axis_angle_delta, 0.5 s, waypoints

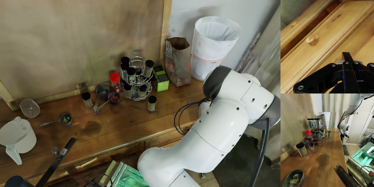R 417 -6 -176, -2 48 -87, -17 86 48, 0. Camera -186 25 898, 56 28 -78, 46 -89 2

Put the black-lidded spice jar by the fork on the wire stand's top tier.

position: -2.3 -2.4 5.2; rotation: -0.31 -0.31 0.90 5.6; gripper: 0.0
